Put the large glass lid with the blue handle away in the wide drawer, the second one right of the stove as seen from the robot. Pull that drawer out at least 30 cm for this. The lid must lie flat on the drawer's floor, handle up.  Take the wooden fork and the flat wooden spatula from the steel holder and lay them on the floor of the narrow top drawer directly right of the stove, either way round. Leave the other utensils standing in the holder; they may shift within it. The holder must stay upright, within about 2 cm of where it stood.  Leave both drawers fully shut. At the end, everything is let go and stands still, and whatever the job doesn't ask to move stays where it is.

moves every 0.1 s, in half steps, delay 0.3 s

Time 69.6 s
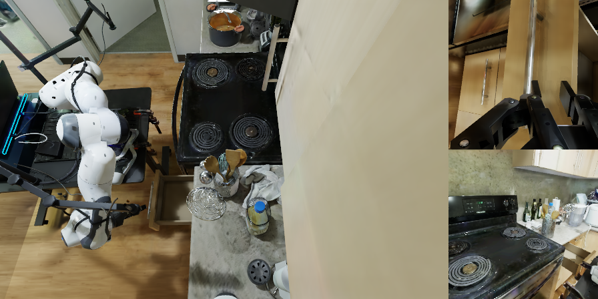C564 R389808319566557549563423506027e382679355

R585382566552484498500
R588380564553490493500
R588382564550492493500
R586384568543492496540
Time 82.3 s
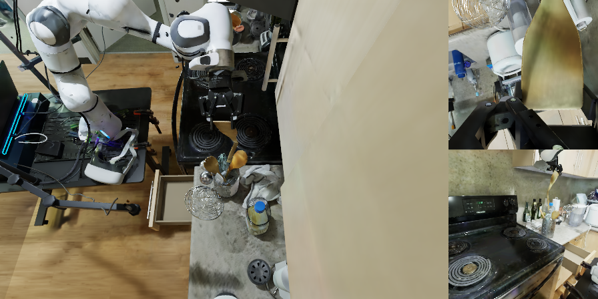C564 R489660341505555417595471486061e367621421

R406498483526490487490
R413520490523498490490
R415542496519506494490
R414554500516514497490
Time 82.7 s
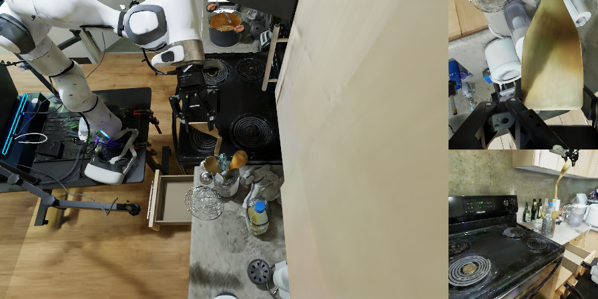C564 R474646331514566426594467489061e349616411

R415562504514520495490
R418568507512524495490
R420572510507528496490
R422572509506528497490
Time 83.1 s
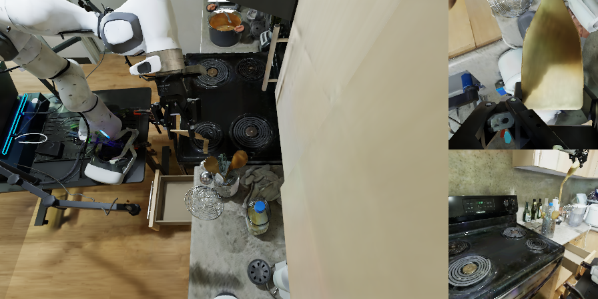C564 R461651328512572432593467481061e338616405

R425574509504530499490
R426576508503530497490
R427576509501532499490
R427576509501532499490e474500507
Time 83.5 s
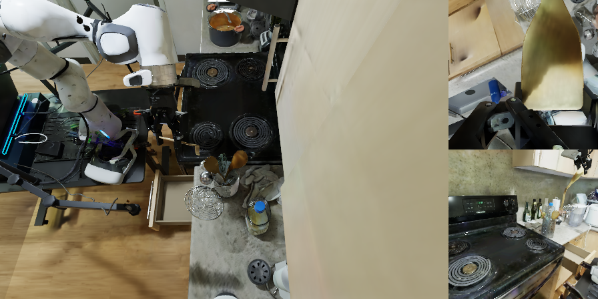C564 R450661328501577436589470466061e334616404

R429576511501532499490
R429576511503532497490
R430580512503534497490
R432580511503534497490
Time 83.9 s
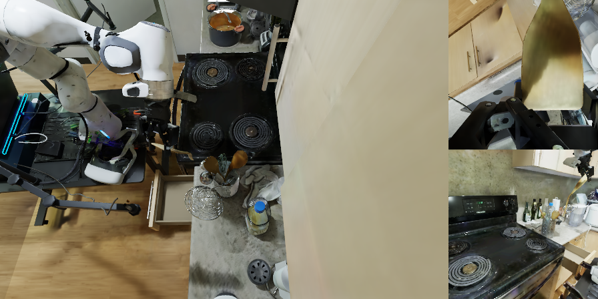C564 R441671328491578438584473453061e333616404

R432580511504534499490
R433582509504534499490
R434582508503534500490
R435584505503534500490
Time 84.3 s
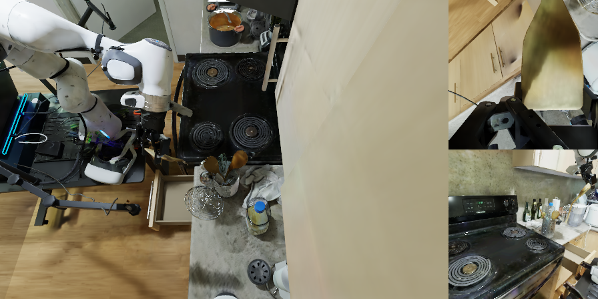C564 R430684328478579443575476438061e332616404

R435584505501534501490
R435584505501536501490
R435584505501536501490
R433584504503536500490
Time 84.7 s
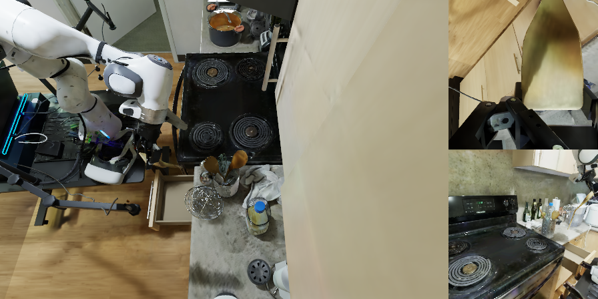C564 R422694329470580449565478427061e332616405

R435586503503536500490
R436586504503536500490
R440586503503534500490
R442588501501534499490
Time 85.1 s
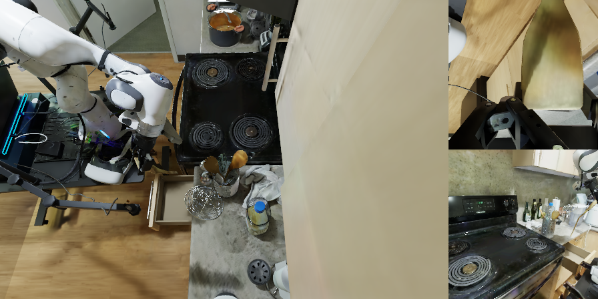C564 R410707330458581458551482416061e334616405

R443590500501534499490
R448594499503534497490
R450598499503534497490
R453600499503534494490
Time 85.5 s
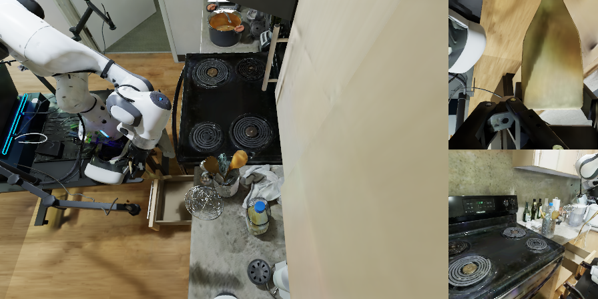C564 R400718330450581469536487408061e338616405

R462604500505532493490
R469608498506530489490
R475610499508530488490
R486612496509528483490
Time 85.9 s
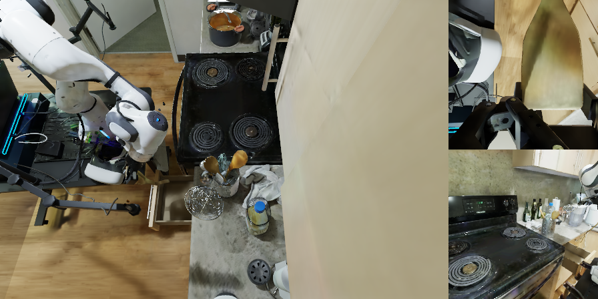C564 R392730331445581481520491402061e344616405

R496612496512524481490
R502612493514522479490
R512612492514518477490
R519612491514516474490e578536473
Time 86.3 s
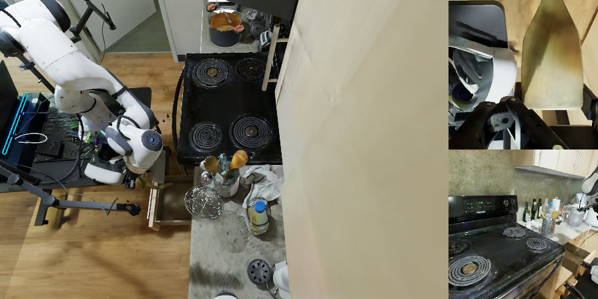C564 R389744332449586495504496400061e354618405

R524608491514512474490e571538465
R531604493514512471490
R537600493516510470490
R543598491514510468490
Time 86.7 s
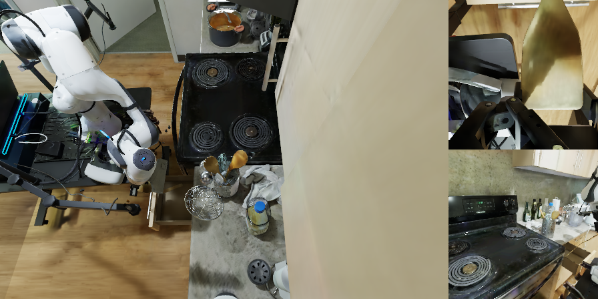C564 R391759332460591508493505400061e366622404

R544598489514510468490
R544600489516510467490
R542600489516512467490
R542600489516512467490
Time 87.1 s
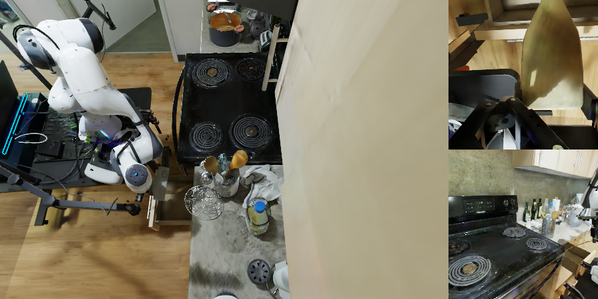C564 R397773333476595519489516402061e374628398

R542600489514512468490
R546598488514512468490
R547598487511514468490
R547594487510514469490
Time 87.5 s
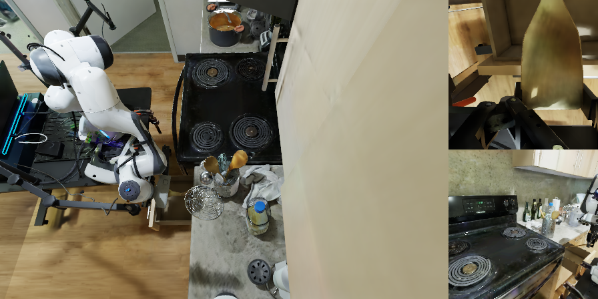C564 R403787333494596529487528405061e380636389

R550592484506516468490
R553590481503518468490
R561586477495522467490
R564580475489524470490
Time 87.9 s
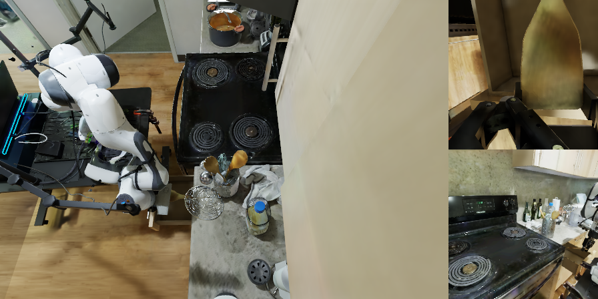C564 R411800333512593536486537408061e383645378

R568572471479530471490
R567560469474532475490
R546542477480524483490
R538532476479522486490
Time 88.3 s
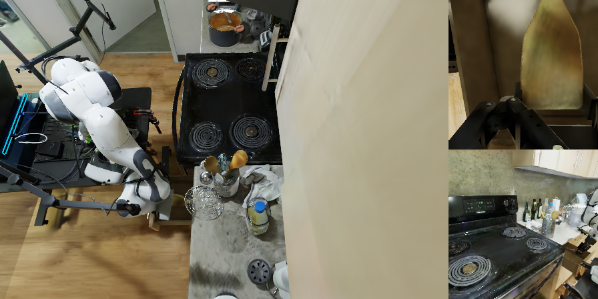C564 R421812330531590532483538409061e384654370

R534526475479522489490
R531524475479522489490
R516520482486516494490
R508522488489512497490
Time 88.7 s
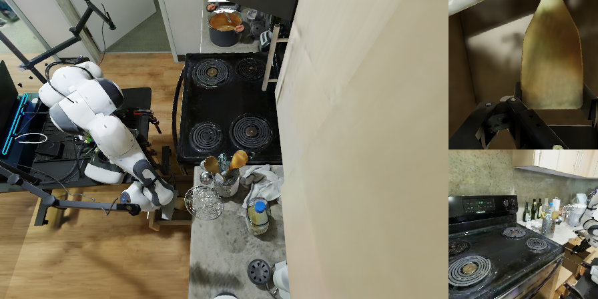C564 R430819327545588517476530408061e384660365

R503522489493510498490
R500520492493510498490
R495522494496508501490
R492522497497506503490
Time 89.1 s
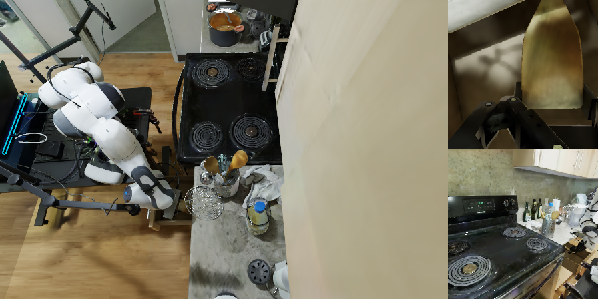C564 R435822325551586507471525408061e384663364

R489524499498506504490
R489522499498504504490
R487518501500504506490
R486512502500504506490
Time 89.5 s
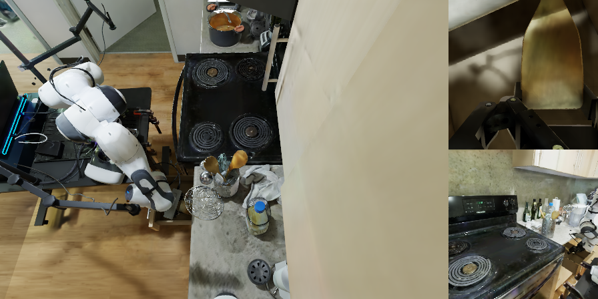C564 R437824323552585504469523408061e385666363

R486508502501504504490
R486504502501504504514
R486502502501504504513
R486502502501504504513
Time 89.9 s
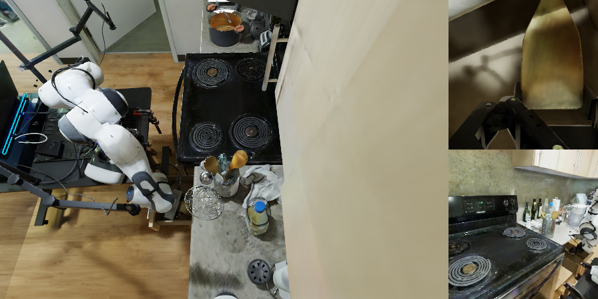C564 R437827323552585503469523408061e385668362

R487502504501504504508
R490502504
R493500507
R495500507
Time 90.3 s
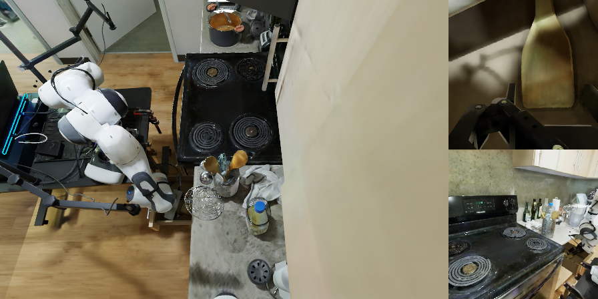C564 R436827323552586503468522408074e385668362

R495500507
R497498506
R498498504
hold
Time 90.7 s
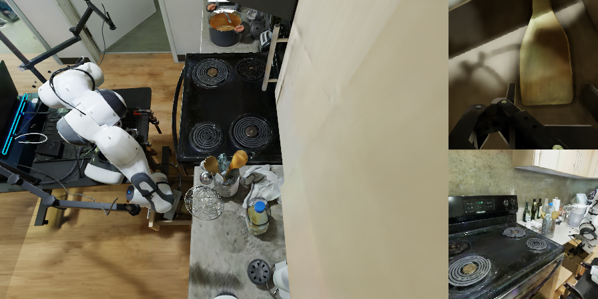C564 R435827323551586502467522408074e384668361

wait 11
R480464502500498500500
R462430502500496500500
R443398517500482508500
R432374532499470514500
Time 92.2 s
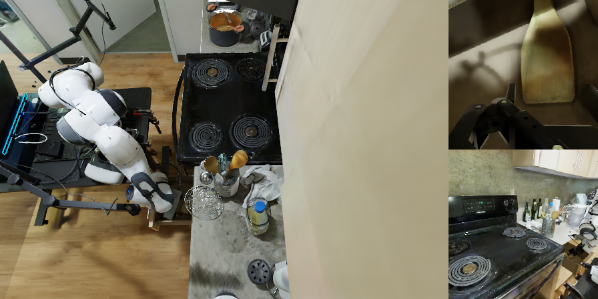C564 R435827324551586502467522408074e384667361

R432366551502460520500
R435368565502454523500
R437374573502452526500
R440380579503452527500
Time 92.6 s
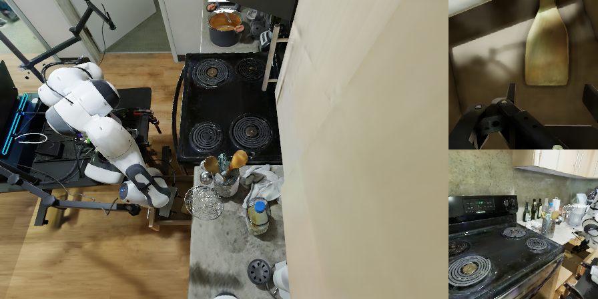C564 R428816325546588506475520405074e381657365

R441382581504452526500
R441382578504452526500
R447378575503452527500
R453372573501454528500
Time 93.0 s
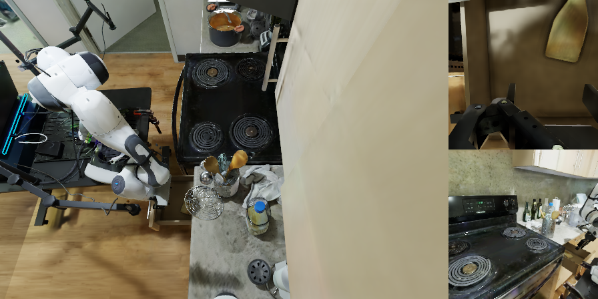C564 R420798332531594514496516401074e376640377

R475362571497456530463
R494352570491458529463
R522348563486466529465
R544348555482472527475
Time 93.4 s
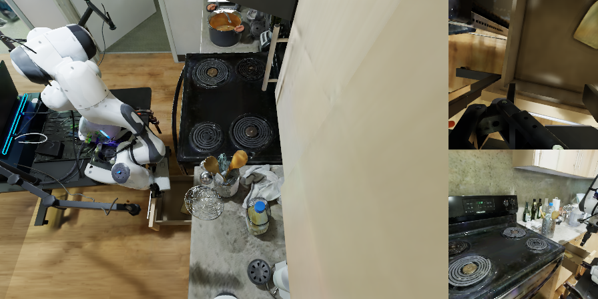C564 R414782342513597520519517403073e368627392

R566358540476482524484
R582366525473488521494
R596374513471492521500
R603380506469494523500
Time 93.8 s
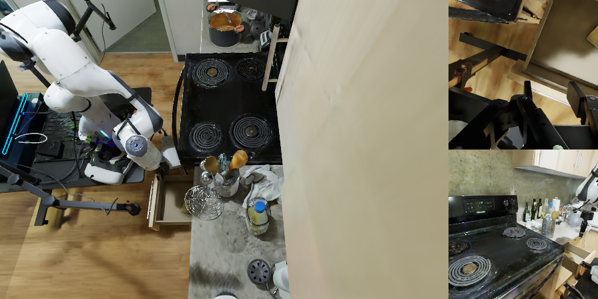C564 R419761352496599513535514407040e356619404

R610384503468496524500
R615386501465496524500
R622392497463496525500
R629400494460496528500
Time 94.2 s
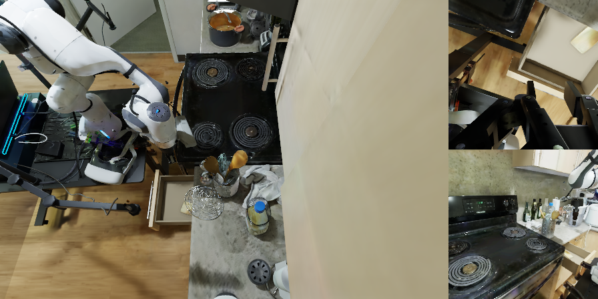C564 R433742358487599499540504408037e351616409

R625422489462498529500
R622440486463498528500
R618462482463500528500
R616474479460500528500
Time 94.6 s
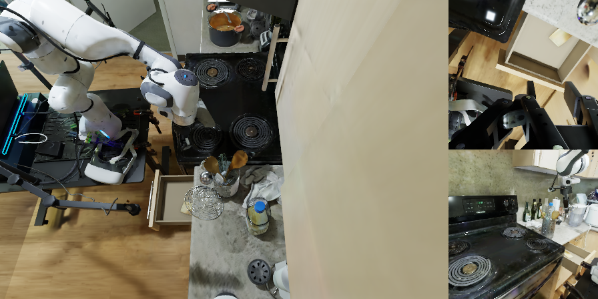C564 R448724362479596482543493410037e356617412

R612498477457502531500
R605516475456502529500
R587526477465502524500
R575534475468502521500
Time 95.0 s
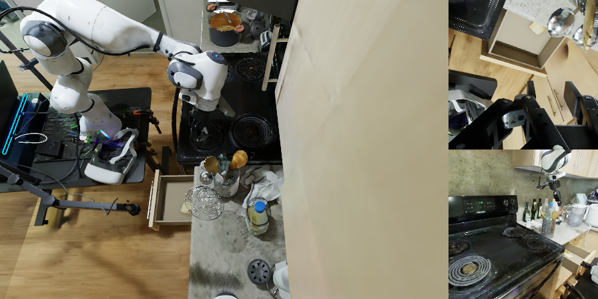C564 R462716364470589466546483413037e370623414

R562530473474504519500
R552524471475504517500
R545520475478504515500
R539516478480502513500
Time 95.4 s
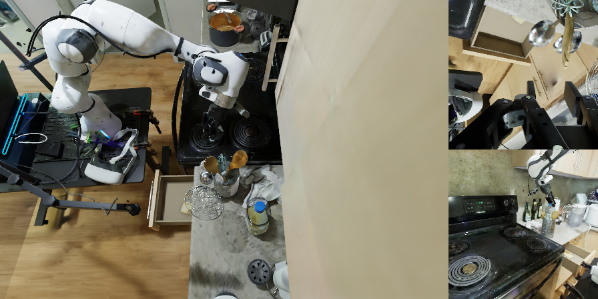C564 R471719364463581454549475416037e384631416

R536514481481502512500
R532512482483502510500e553558525
R531510483483502510500e550558525
R529512484484502509500
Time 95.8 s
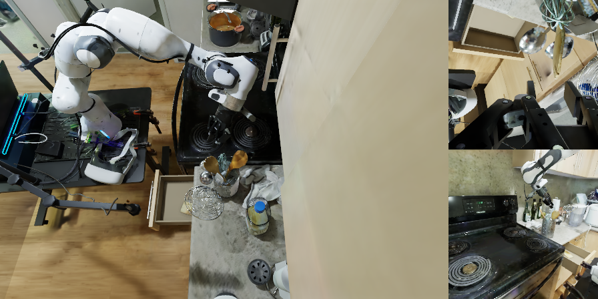C564 R477723362457574448550470418037e393639417

R524512491487502509500
R519510491491502508500
R515506489493502507500
R512502489494502505500
